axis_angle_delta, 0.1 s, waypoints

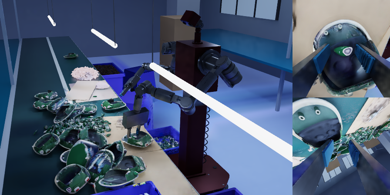R 397 -365 115, 73 39 -56, -12 88 45, 32. L 486 178 57, 6 -25 -97, -97 -25 1, 51. Camera 947 1679 858, -32 -88 -34, -94 34 0

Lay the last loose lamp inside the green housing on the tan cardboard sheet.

right position: 0.0 0.1 -0.2; rotation: 0.50 0.77 0.40 0.4; gripper: 3.2
left position: -1.2 1.0 7.9; rotation: 0.63 -0.74 0.22 0.2; gripper: 5.0
